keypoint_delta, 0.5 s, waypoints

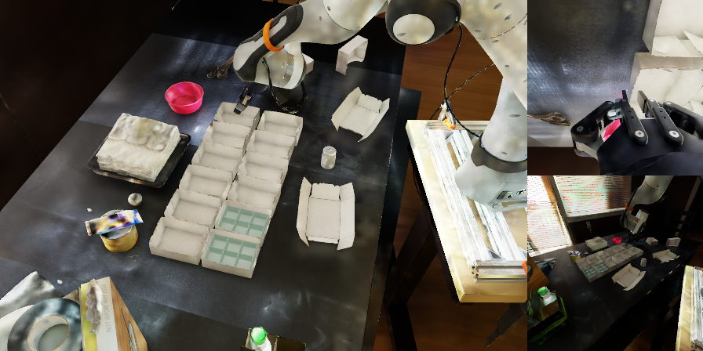R -74 882 1036, -41 91 11, -26 0 -97, 24. Camera 916, 0 76 65, 100 0 0

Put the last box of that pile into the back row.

R526435505507501509500501490
